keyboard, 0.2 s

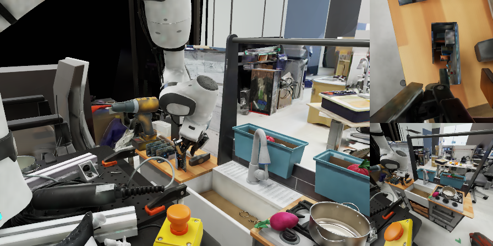R 10 433 928, -17 88 45, 91 -3 41, 38. Camera 512, 0 31 95, 100 0 0

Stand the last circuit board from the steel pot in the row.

> d1 f6 i10 j5 x1
